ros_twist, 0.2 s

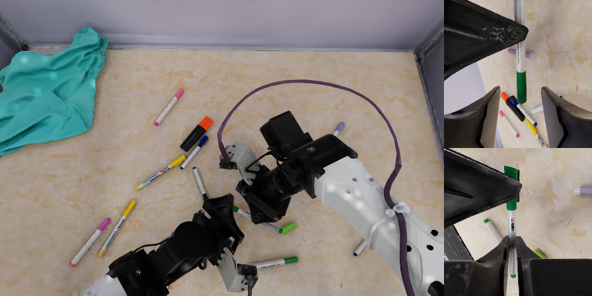R 267 -82 87, -17 54 -82, 81 -39 -43, 9. L 278 -22 87, 48 -69 -54, -53 26 -81, 48. Camera 163 -17 747, 36 1 -93, 1 -100 -1

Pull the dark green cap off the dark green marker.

right_twist: {linear: {x: 0.000, y: 0.000, z: 0.000}, angular: {x: 0.00, y: 0.00, z: 0.00}}
right_gripper: {position: 0.000}
left_twist: {linear: {x: 0.001, y: 0.000, z: -0.002}, angular: {x: 0.00, y: 0.00, z: 0.00}}
left_gripper: {position: 0.048}
